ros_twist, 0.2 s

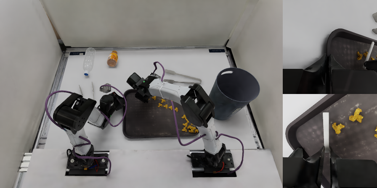R 333 35 52, 47 -3 -88, -48 -85 -23, 8. L 344 143 21, 86 -30 -41, 2 -79 62, 7. Camera -179 21 945, 52 2 -86, 0 -100 -2

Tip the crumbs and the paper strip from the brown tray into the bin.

right_twist: {linear: {x: 0.025, y: 0.035, z: -0.078}, angular: {x: 0.03, y: -0.01, z: 0.01}}
right_gripper: {position: 0.000}
left_twist: {linear: {x: 0.000, y: 0.000, z: -0.003}, angular: {x: 0.00, y: 0.00, z: 0.00}}
left_gripper: {position: 0.000}
